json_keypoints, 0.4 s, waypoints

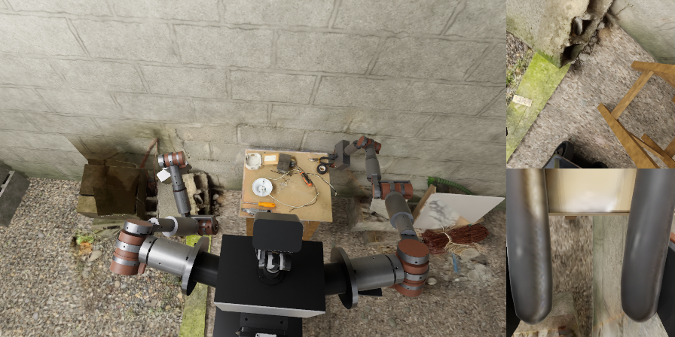R 691 -363 5, 16 25 -96, 99 -2 16, 48. L 463 443 140, 29 -1 -96, 62 -76 19, 72. Camera -196 47 1411, 50 3 -87, 7 -100 1
{"right": {"points": [672.5, -393.3, 119.5, 657.9, -362.5, -0.4, 724.6, -363.8, 10.2]}, "left": {"points": [427.8, 443.7, 255.1, 490.9, 407.8, 149.1, 434.1, 477.9, 131.4]}}

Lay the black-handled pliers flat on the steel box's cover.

{"right": {"points": [670.0, -389.9, 128.0, 677.0, -359.6, 11.5, 700.8, -360.5, 15.2]}, "left": {"points": [427.4, 441.6, 254.1, 490.5, 405.6, 148.1, 433.8, 475.8, 130.4]}}
